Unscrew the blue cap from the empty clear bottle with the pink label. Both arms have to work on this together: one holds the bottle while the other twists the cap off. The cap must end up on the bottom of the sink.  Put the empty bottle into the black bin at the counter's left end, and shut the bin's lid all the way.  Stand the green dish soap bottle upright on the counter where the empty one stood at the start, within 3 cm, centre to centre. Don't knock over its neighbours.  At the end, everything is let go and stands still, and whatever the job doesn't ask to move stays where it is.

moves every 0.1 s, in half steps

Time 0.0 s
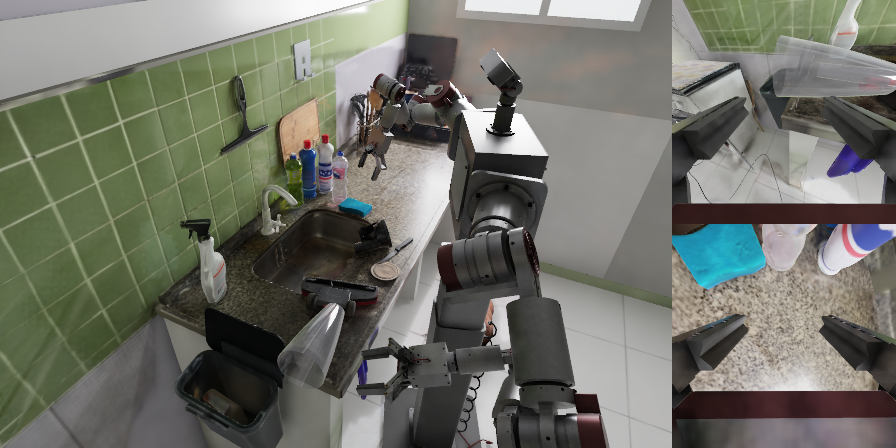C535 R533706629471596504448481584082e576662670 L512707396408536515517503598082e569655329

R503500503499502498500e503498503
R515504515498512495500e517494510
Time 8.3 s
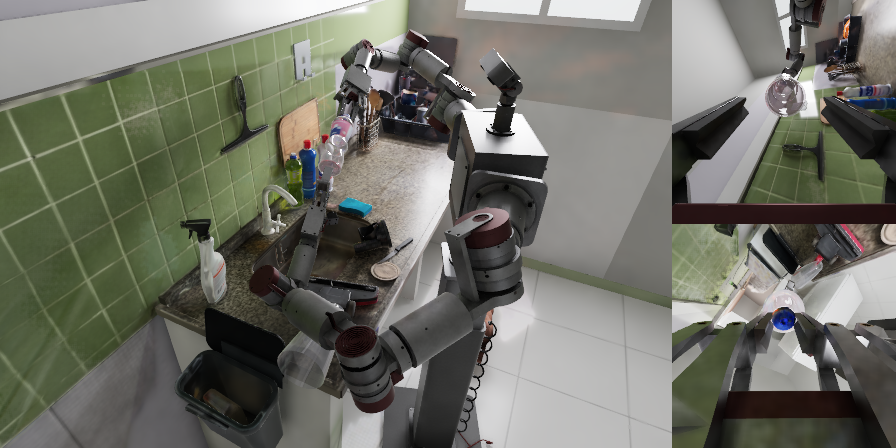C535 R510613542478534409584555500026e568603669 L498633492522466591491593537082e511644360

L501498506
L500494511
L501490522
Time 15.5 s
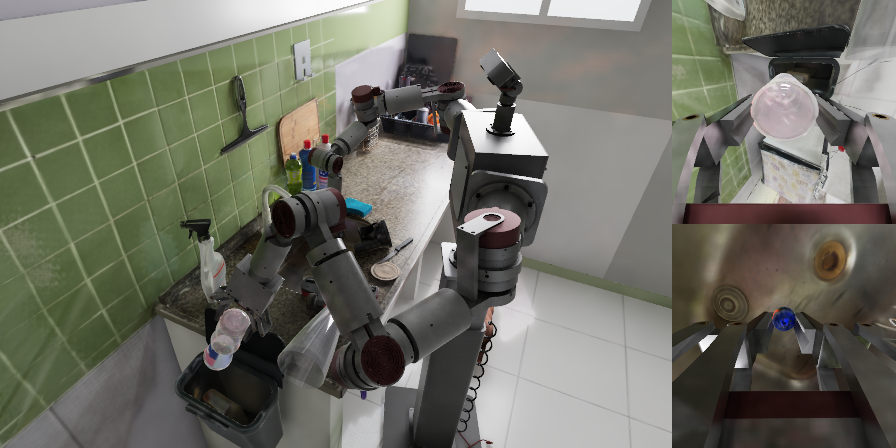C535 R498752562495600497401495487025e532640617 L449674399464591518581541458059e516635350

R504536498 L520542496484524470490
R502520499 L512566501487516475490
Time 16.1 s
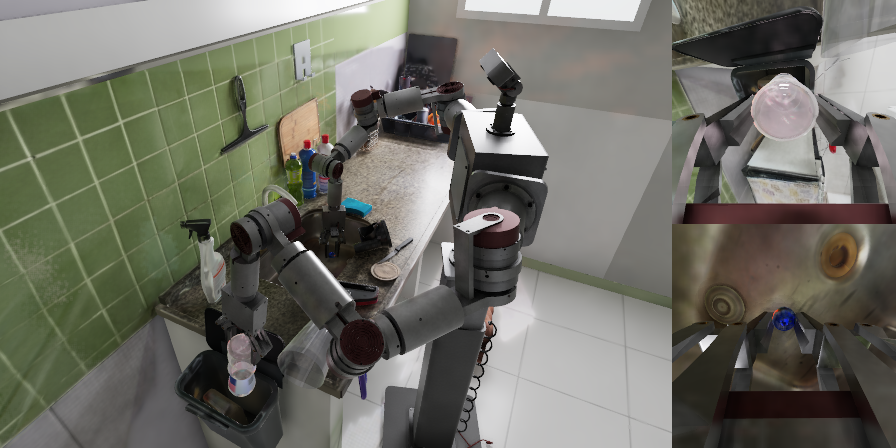C535 R499755562496600497401495487025e532642616 L451694399484598512582520446059e511637358

L501522502
L500508500
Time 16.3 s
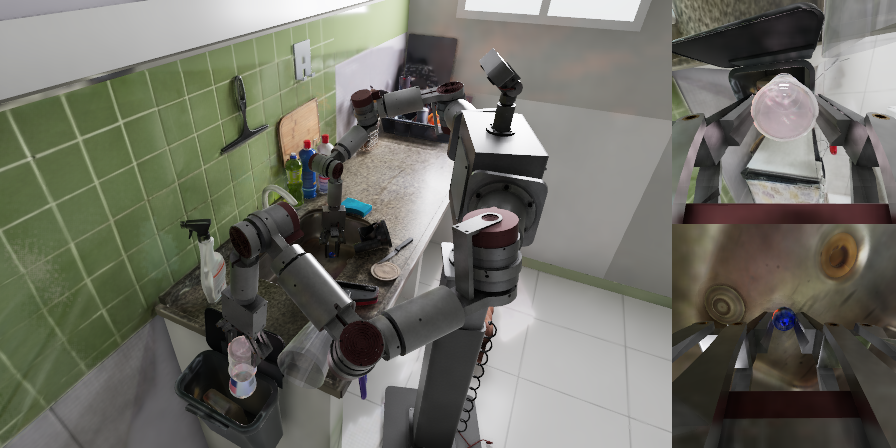C535 R499756562496600497401495487025e532642616 L451696400485598512582519446059e511638358

hold
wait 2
R500506500 L497514503499500498490
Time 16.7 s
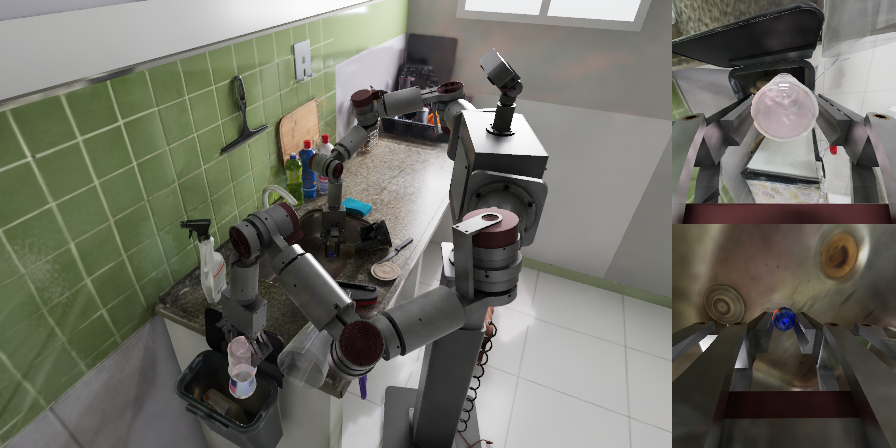C535 R499756562496600497401495486025e532642616 L451696400485598512582519446059e511638358

R500510500 L495528504496500495490
R500520500 L490560511494500492490
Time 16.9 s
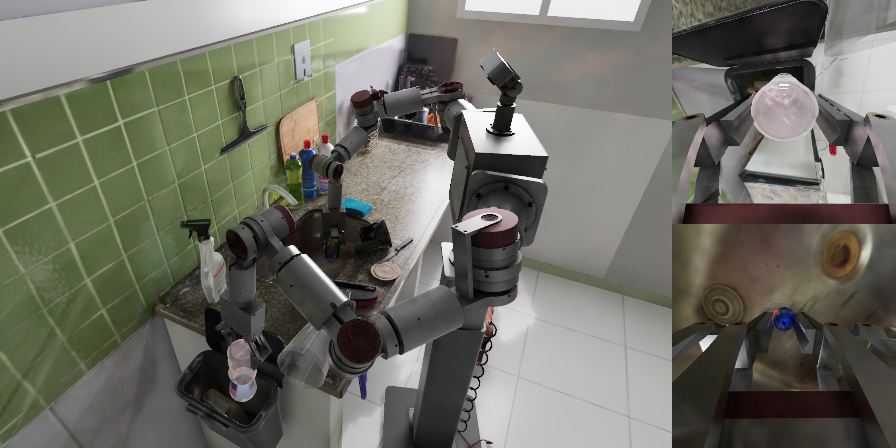C535 R499757562496600497401495487025e532643615 L450701400487599510582516446059e509639361

R500526500 L484586518492500488490
R502522499 L485602520492500488490
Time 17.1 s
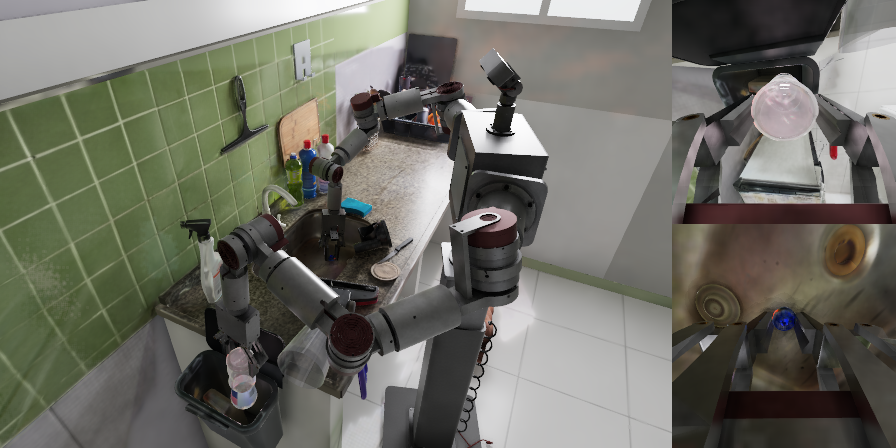C535 R499760562496600497401495487025e533645614 L448710402491599508583512445059e507642366

R502516499 L483612521491500489490
R500508500500500500521 L488614516494500492490
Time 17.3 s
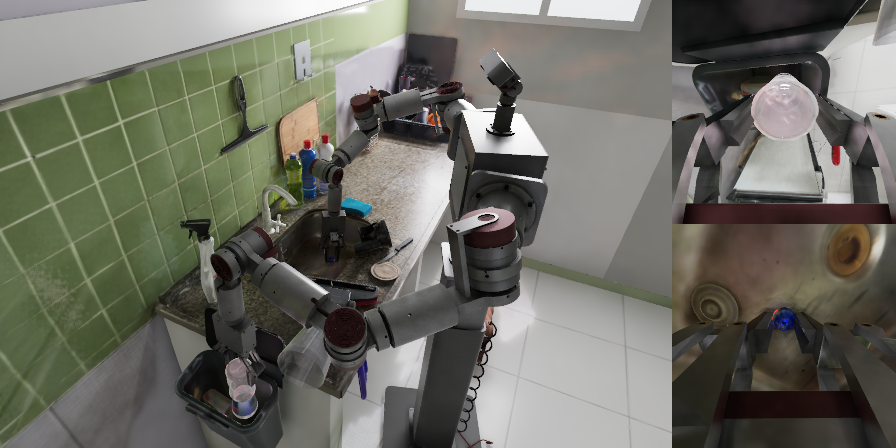C535 R499761562496600497401495487025e533645614 L446719403494600505583508445059e506644370

R501502502500500500521 L491616515498500495490
R500500500500500500517 L495604509
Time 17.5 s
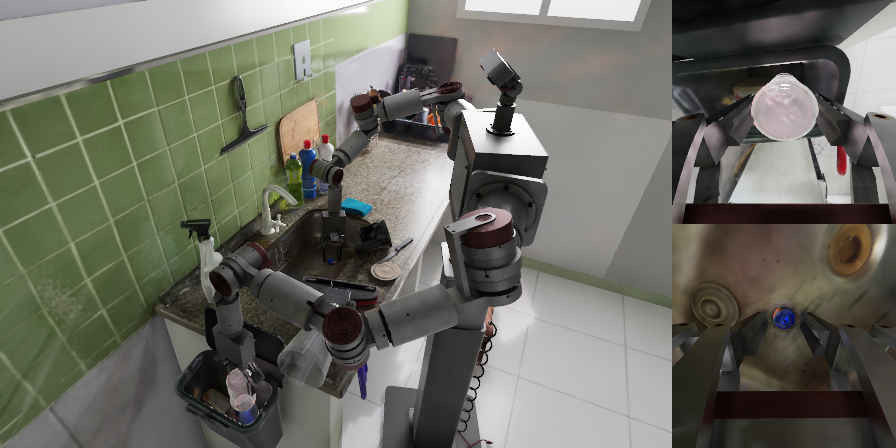C535 R499761562496600497401495487043e533646614 L444734405496600505583506445059e506649375

L498594505
R500486500 L502570504
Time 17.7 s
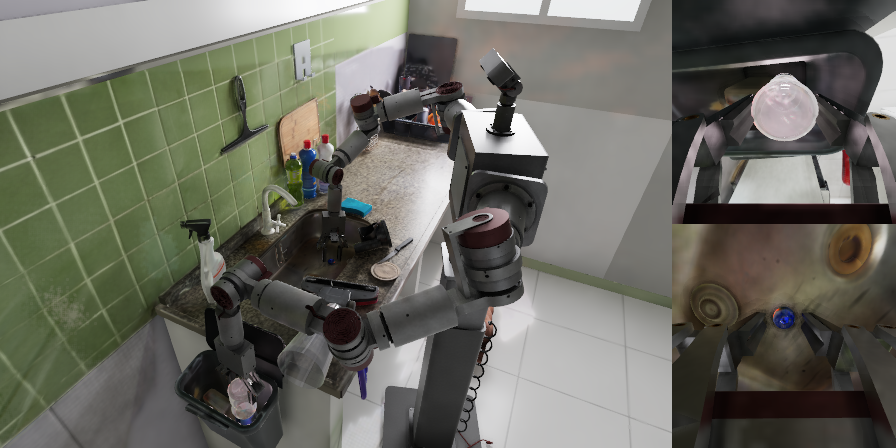C535 R499761562496600497401495486044e533645614 L444742405496600504584505445059e506652378

R499472503503500501500 L502550504
R495440502505498502500 L501532502
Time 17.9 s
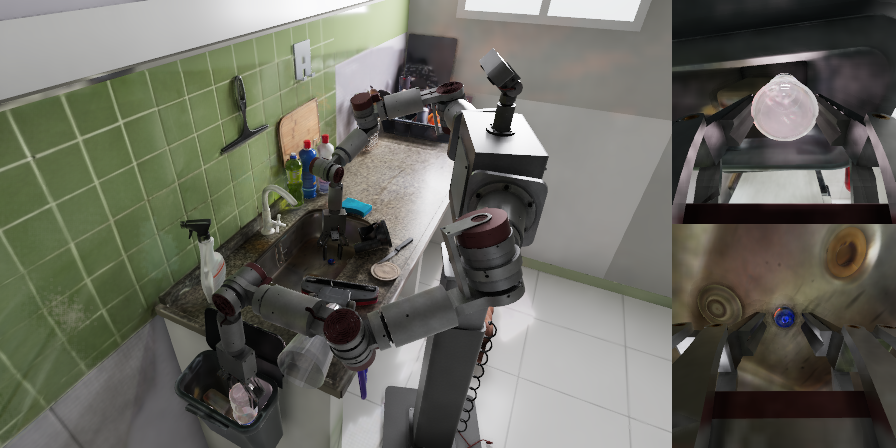C535 R499757562495600499401495485044e532643614 L444747405497600504584505445059e506654380

R493414503507496501500 L501520502
R489394505510496502500 L500508500500500500514
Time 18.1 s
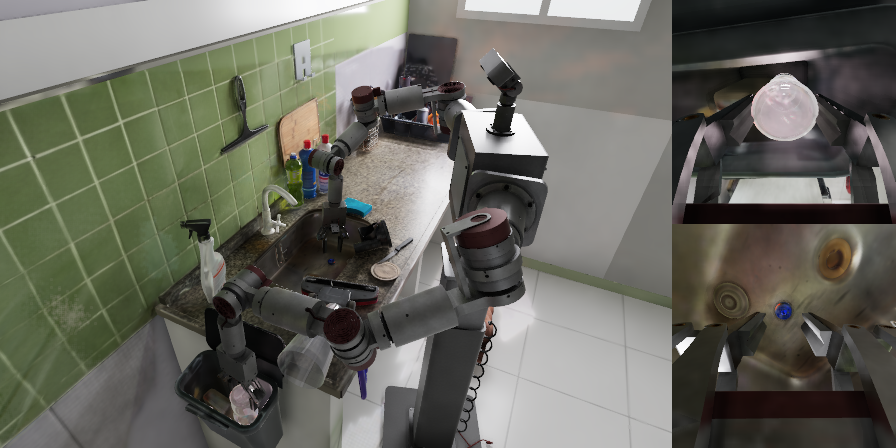C535 R499748563495600502401496484044e531637614 L444748406497600504584505445059e506655380

R488388508511496506500 L500502500498500501513
R482384514518492507511 L500500500498500501511
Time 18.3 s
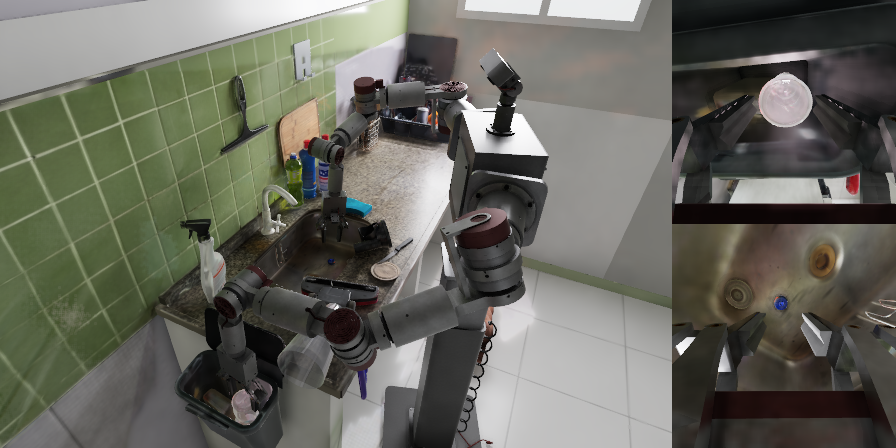C535 R498739563494600505402495483044e531631613 L444749406496600504583505445067e506655380

R481384522523490507511
R481384522526488508518 L502486499
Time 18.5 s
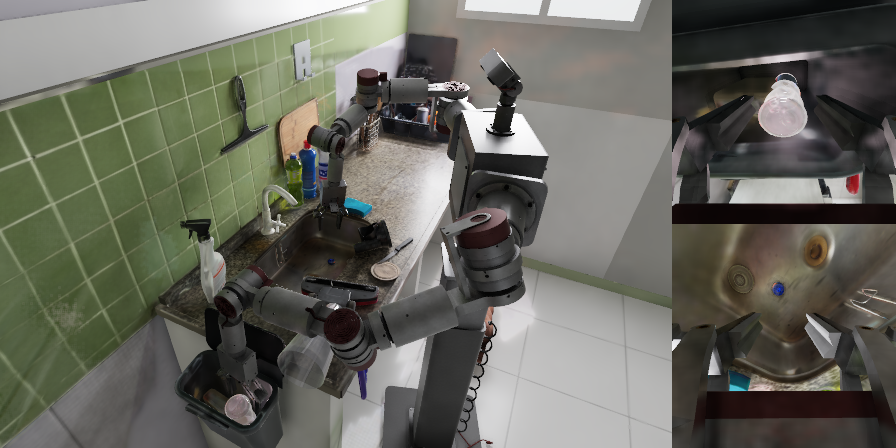C535 R496724567491598516403494478056e531622609 L444748406496600504583505445069e506655380

R480386524528486509513 L502472499
R481388526531488510518 L499442498
